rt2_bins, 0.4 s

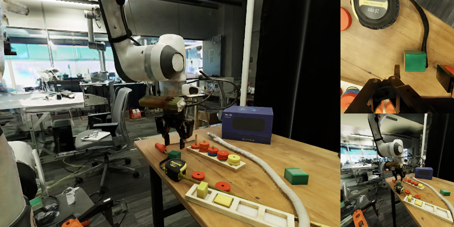R 458 148 50, 0 0 -100, -28 96 0, 52. Camera 64 -303 290, 63 75 -21, 76 -65 -3

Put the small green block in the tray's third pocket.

0 128 128 117 128 127 130 89
